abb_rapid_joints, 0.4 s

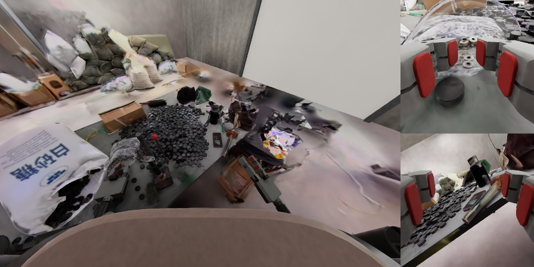R joints -100 88 -132 13 18 93 -155, 456 -307 132, 92 39 10, 38 -76 -53, 106. L joints -68 -61 139 -69 -82 -65 35, 463 598 31, 93 25 -27, 25 -97 -4, 34. Torso joints 94. Base. Camera 76 1 823, 66 1 -75, 0 -100 -1
T_ROB_R: MoveAbsJ [-99.5,87.7,-132.2,13.1,18.3,92.8,-155.4], vmax, fine, tool0;
T_ROB_R: g_MoveTo 106.0;
T_ROB_L: MoveAbsJ [-68.5,-61.0,138.7,-68.8,-82.3,-64.7,34.8], vmax, fine, tool0;
T_ROB_L: g_MoveTo 34.1;
Set_torso [93.9];
Set_base [0.0,0.0,0.0];

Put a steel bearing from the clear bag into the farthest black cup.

T_ROB_L: MoveAbsJ [-68.9,-61.4,138.7,-68.2,-82.2,-64.6,34.5], vmax, fine, tool0;
T_ROB_L: g_MoveTo 35.4;
